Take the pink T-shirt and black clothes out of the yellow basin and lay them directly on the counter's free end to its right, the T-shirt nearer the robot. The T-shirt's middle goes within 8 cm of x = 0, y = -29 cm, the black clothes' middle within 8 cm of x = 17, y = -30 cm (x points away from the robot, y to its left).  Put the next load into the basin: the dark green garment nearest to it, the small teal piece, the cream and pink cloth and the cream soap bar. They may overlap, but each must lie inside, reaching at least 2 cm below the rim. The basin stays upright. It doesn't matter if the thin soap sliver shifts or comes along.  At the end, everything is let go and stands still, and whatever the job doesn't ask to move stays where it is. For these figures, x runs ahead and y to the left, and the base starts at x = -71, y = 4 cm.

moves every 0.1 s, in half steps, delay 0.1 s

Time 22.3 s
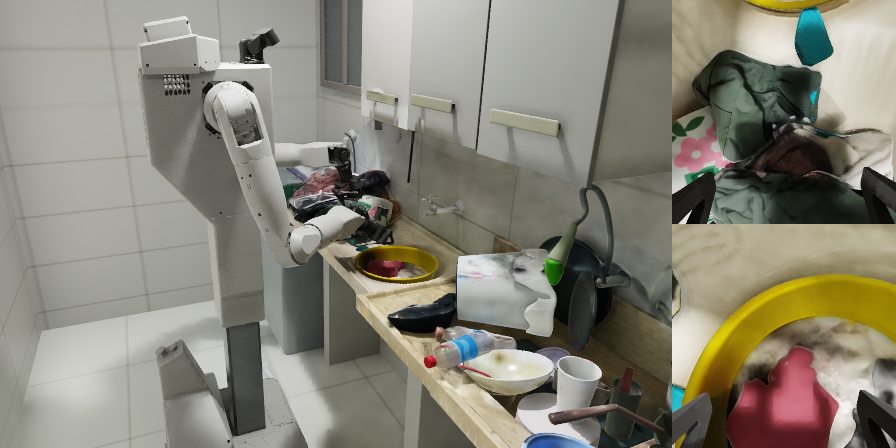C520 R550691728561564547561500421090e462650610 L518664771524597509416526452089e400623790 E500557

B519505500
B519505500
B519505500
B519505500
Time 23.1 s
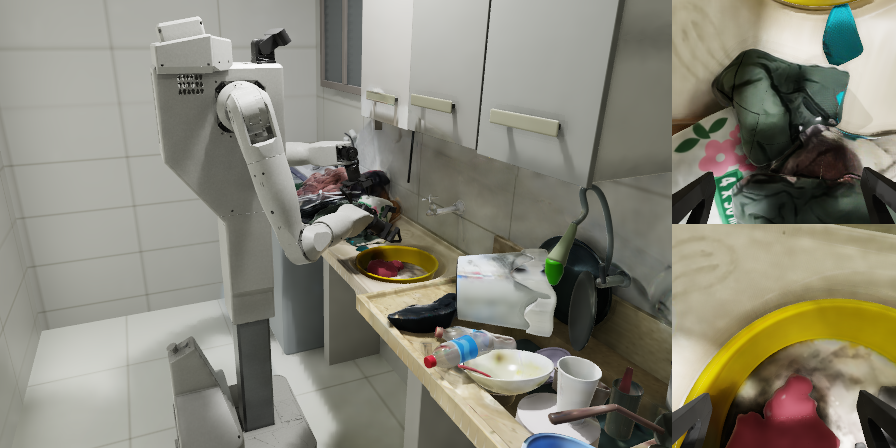C520 R558691733561564547561500421090e469650614 L526664776524597509416526452089e407623795 E500557

hold
hold
hold
R507526503494498509491
R515554506488498515491
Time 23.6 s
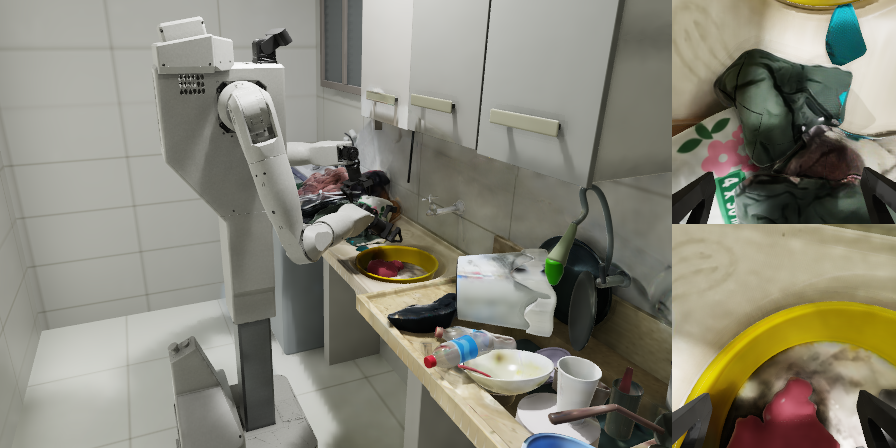C520 R558693733560565546561500421085e471650616 L526664776524597509416526452089e408623795 E500557

R525574508483498521500
R525576514482496525500
R519562518486496520500
R518548514491498512500
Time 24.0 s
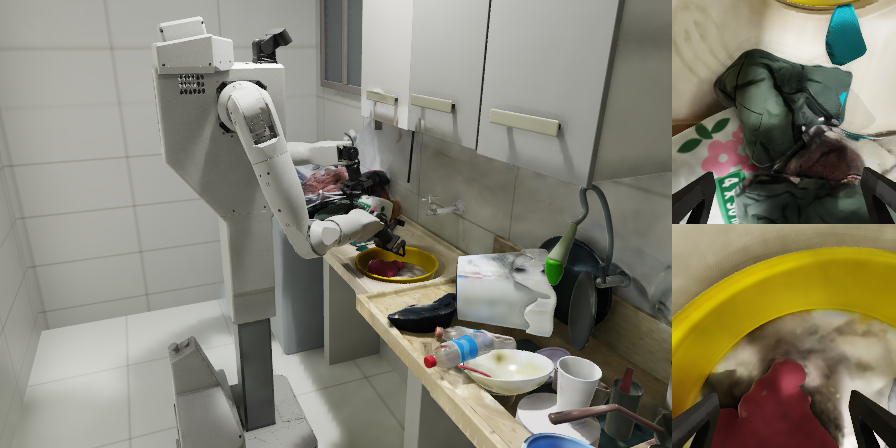C520 R564710732548579537562499422080e476648623 L526664776524597509416526452089e408623795 E500557

R507546509495500507500
R501546509
R495548507e513490511
R496548505e513490511
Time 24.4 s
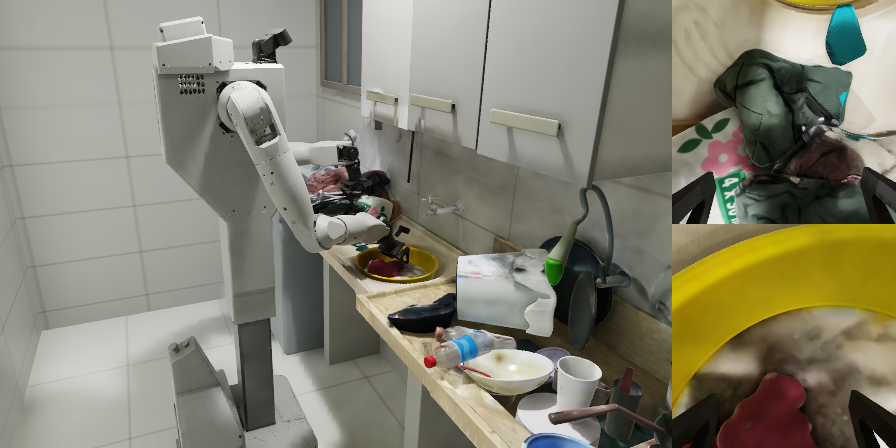C520 R565720734546581536562500422080e480646629 L526664776524597509416526452089e408623795 E500557

R499526502500498500460
R502508494497500501460
R502502494498500499460
R500502496498500499460
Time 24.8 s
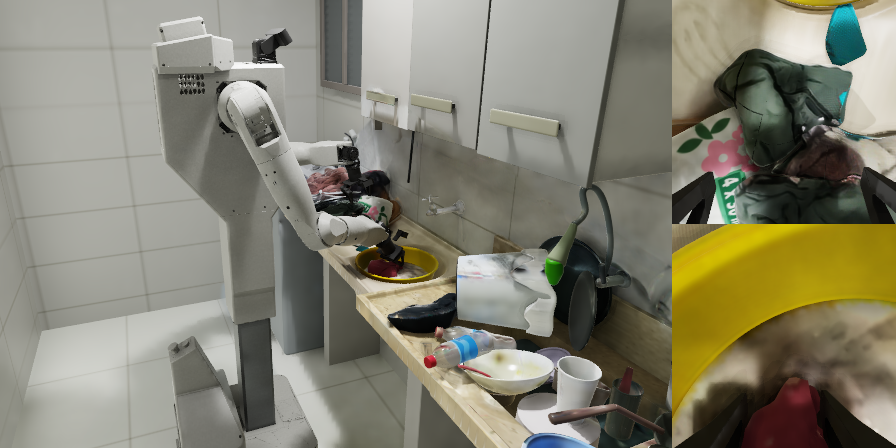C520 R565721736545581538563501422035e481646630 L526664776524597509416526452089e408623795 E500557

R500502496498500499466
R500502496498500499467
R500500496498500499466
hold
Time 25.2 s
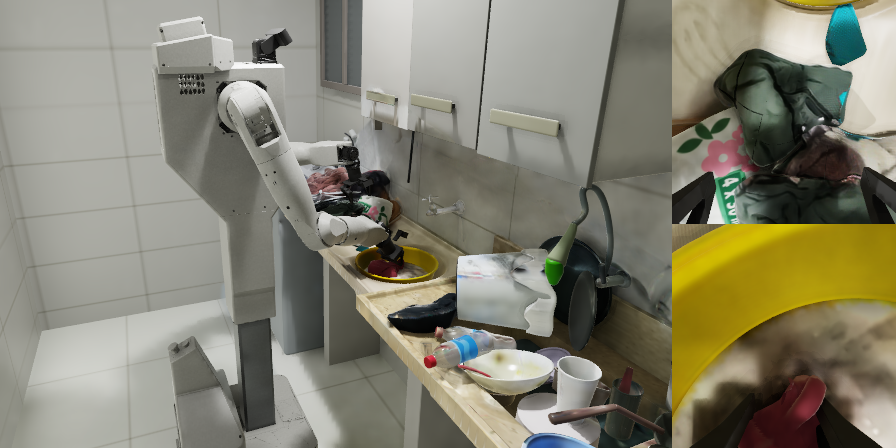C520 R565722736546581538563501422035e481646629 L526664776524597509416526452089e408623795 E500557

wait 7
R500462500503500499490
R500424500
R500390500508500497490
R502368505510500496490
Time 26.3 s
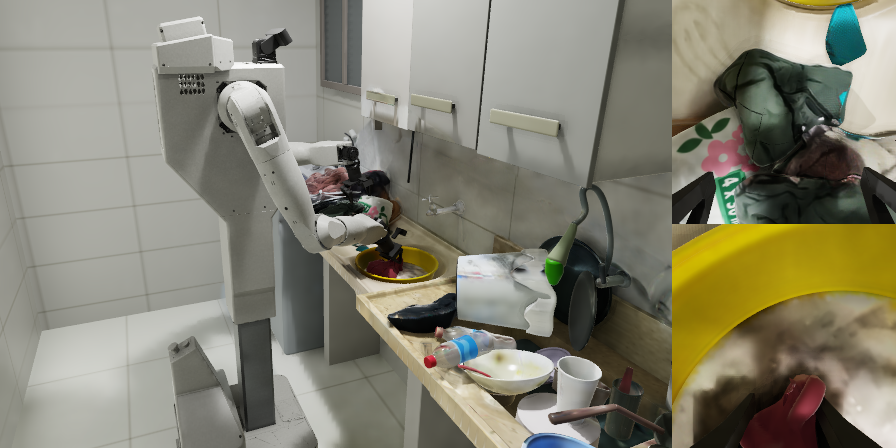C520 R562714733545582536563499422034e480646624 L526664776524597509416526452089e408623795 E500557

R496362488513494490490
R489364474514486486490e519486404
R476384447513478484490e528474369
R471396422510474480490e531462347
